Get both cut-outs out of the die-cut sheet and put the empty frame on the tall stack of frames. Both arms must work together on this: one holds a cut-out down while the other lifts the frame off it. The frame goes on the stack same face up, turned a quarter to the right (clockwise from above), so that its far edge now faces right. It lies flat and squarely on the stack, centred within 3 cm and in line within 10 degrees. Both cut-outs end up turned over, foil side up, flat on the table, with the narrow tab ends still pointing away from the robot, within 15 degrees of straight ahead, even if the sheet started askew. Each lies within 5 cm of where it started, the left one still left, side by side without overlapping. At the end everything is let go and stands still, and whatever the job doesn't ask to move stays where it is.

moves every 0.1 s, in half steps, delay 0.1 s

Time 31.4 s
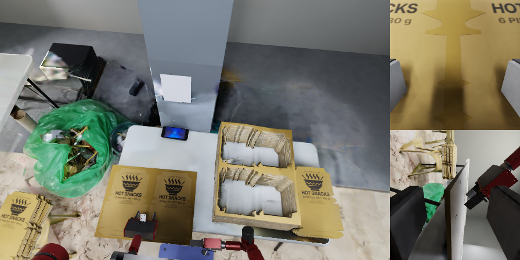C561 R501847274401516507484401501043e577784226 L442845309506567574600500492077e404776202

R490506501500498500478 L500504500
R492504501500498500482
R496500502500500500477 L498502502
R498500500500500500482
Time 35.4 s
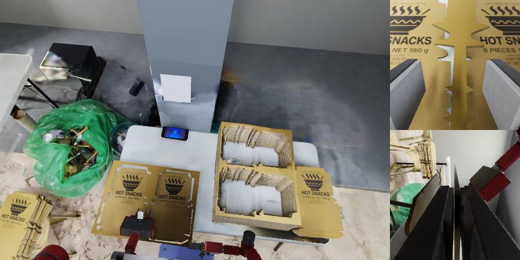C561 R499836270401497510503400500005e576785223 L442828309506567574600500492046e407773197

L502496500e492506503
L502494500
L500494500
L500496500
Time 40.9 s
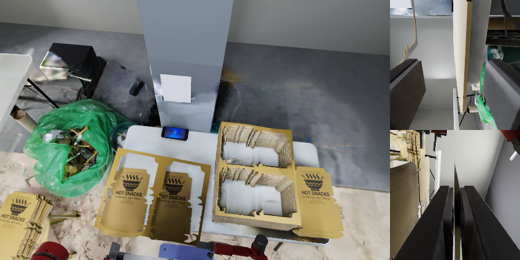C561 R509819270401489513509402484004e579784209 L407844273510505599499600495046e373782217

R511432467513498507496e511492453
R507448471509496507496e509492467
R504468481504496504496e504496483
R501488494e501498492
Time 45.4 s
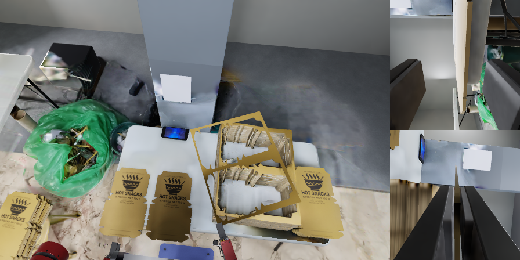C561 R533791290474498597493400496004e570760167 L407844273510505599499600495046e373782217

R508500523499524508496e421476516
R509500525499530510496
R506500521497530510496
R506500516497530510496
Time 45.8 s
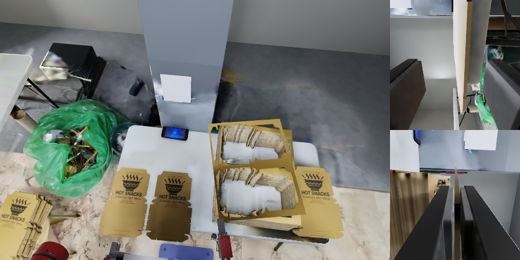C561 R534792294490497599496400497004e556756170 L407844273510505599499600495046e373782217

R503504510499518506496
R499510506
R500516504498500500496
R500520504
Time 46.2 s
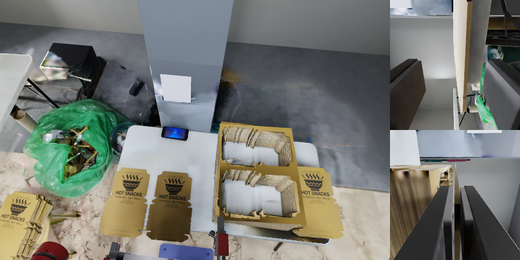C561 R535793296503499600501400499004e546753175 L407844273510505599499600495046e373782217

R500516502498500500496
R500514502
R500508502498500500526
R500502502498500500526
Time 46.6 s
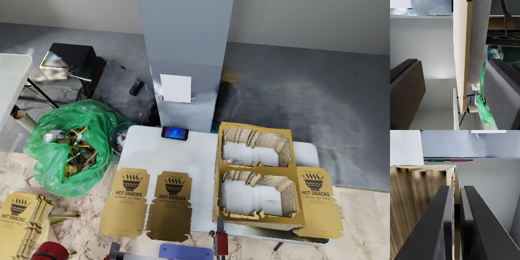C561 R535797297503500600500400500010e546754176 L407844273510505599499600495046e373782217

R500498500500500500515
hold
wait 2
R499500490
R500500482
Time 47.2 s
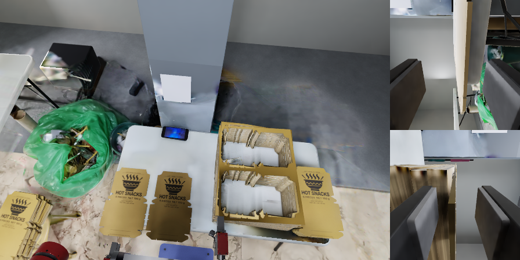C561 R535797297503501600500400501030e546754176 L407844273510505599499600495046e373782217

R500502480
R498502482
R498500484
R500500484
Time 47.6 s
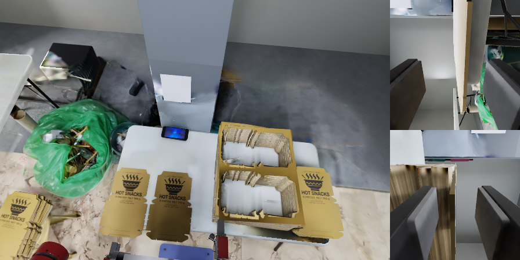C561 R535796293503501600500400501030e546752174 L407844273510505599499600495046e373782217

R501500486e509500491
R499502488
R499502492
R503488494
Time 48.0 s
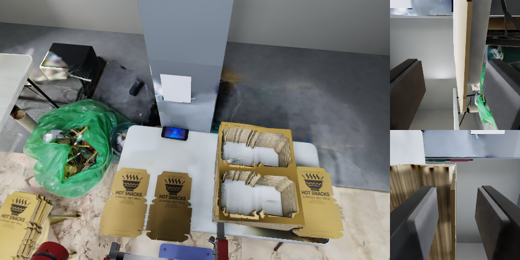C561 R535796290503501600500400501030e548751172 L407844273510505599499600495046e373782217

R503476494
R503474494
R503480494
R502492496
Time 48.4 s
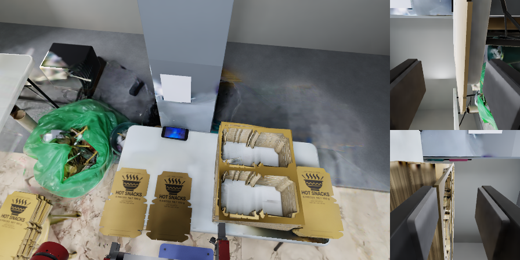C561 R535793289503501600500400501030e547749170 L407844273510505599499600495046e373782217

hold
hold
hold
L501504510498500500491
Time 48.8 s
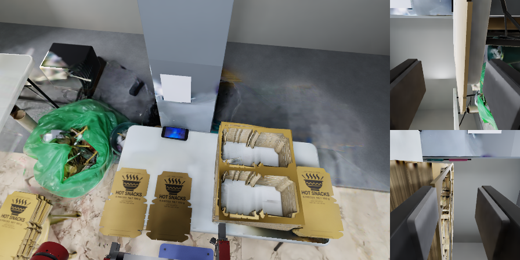C561 R536791289503501600500400501030e548748169 L407844273510505599499600495046e373783217

L502508522498500500491
L501506528
L501506528
L503506526
